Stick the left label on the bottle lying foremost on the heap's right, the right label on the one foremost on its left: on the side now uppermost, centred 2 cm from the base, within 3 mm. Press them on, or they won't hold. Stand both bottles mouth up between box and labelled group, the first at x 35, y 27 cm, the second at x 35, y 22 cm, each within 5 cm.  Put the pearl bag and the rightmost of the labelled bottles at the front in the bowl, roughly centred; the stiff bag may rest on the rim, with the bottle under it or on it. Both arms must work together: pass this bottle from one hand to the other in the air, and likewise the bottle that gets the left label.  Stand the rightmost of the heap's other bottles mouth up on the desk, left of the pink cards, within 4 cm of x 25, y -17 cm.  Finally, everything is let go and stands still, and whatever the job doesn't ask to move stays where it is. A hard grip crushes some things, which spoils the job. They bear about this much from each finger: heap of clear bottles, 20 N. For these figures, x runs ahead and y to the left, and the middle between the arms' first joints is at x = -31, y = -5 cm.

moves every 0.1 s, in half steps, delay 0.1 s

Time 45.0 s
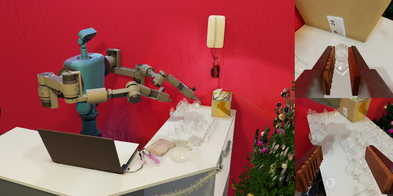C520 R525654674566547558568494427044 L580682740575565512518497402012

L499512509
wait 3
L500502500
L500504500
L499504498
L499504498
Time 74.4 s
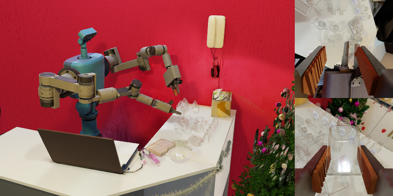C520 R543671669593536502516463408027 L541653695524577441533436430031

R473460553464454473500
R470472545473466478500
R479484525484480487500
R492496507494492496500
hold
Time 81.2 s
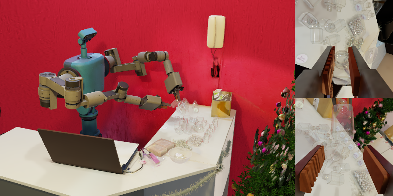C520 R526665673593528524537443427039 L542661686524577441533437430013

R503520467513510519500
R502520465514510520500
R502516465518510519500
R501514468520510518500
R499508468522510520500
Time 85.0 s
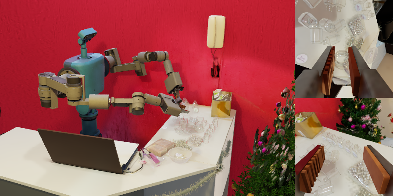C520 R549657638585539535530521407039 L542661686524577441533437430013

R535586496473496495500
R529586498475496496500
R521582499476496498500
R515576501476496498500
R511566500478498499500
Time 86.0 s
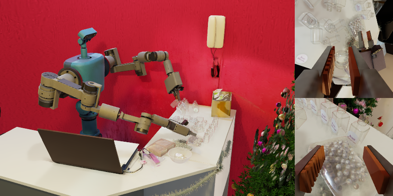C520 R559690636586546524535482408039 L542661686524577441533437430013

hold
hold
hold
L502504499501502497500
L505514496504508488500
L508528493511516477500
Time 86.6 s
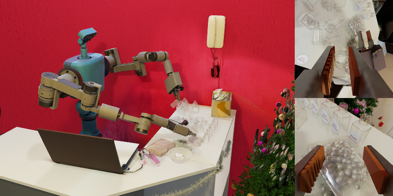C520 R559690636585546524536483408039 L543661686525577442531436429013

L506540487514526467500
L506544481515532458500
L496544472517540453500
L489540464519546448500
L475536454516550445500
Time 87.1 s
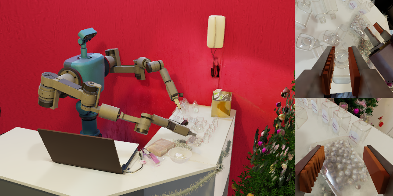C520 R559690636585546524535483408039 L544672680537573443484445418013

L459528447513554444500
L443520442512556445500
L432512444507554449500
L425506447504550452500
L423500454501544457500
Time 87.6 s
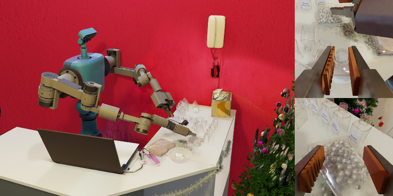C520 R559690636585546524536483408039 L529677665539559430424478439013

L430496462500538464500
L445496473499528475500
L467498486500514487500
L490500495500504496500
hold
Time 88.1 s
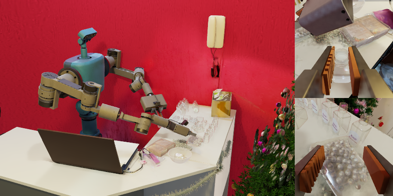C520 R559690636585546524535483408039 L515677657533550420408500462013

hold
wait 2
L500518500
L501554497
L499562498
L498532501
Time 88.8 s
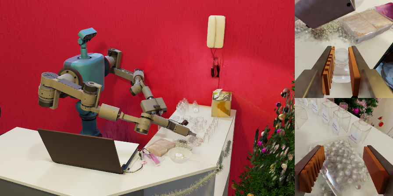C520 R559690636585546524536483408039 L515683657533550420408500462013

L498506501
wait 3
L500502500
L500504500
L500506500
L500506500
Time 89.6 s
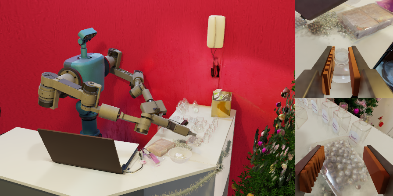C520 R559690636585546524535483408039 L515686657533550420408500462013

hold
L500504500
L497504499
L497506499
L500506500
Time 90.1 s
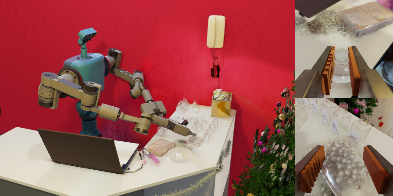C520 R559690636585546524535483408039 L515687657533550420408500462013

L500504500
L500504500
L500504500
L500506500
L500506500
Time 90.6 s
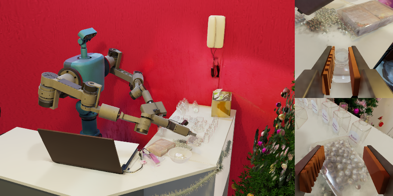C520 R559690636585546524535483408039 L515689657533550420408500462013

hold
L500504500
L500506500
L500500500
L500500500
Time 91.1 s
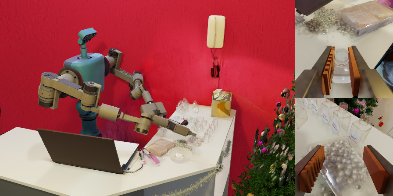C520 R559690636585546524535483408039 L515689656533550420407500462013

hold
hold
L500502500500500500521
L500500500500500500521
L500500500500500500505
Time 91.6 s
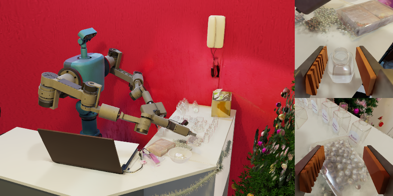C520 R559690636585546524535483408039 L515689657533550420407500462031

hold
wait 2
L500488500
L500476500
L496464512
L490456525
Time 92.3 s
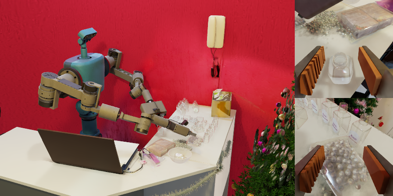C520 R559690636585546524535483408039 L514686657533550420407500462033

L497474516
L501494504
hold
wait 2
L508504505503498501500
L526514518510490505500
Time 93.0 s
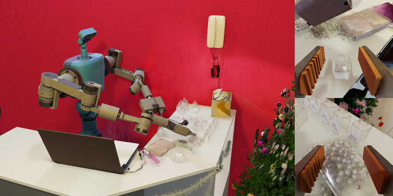C520 R559690636585546524535483408039 L514681660533550420407500462033

L543526535521482509500
L547532551528480513500
L539534560532480516500
L523530562531482521500
L506522557527486522500
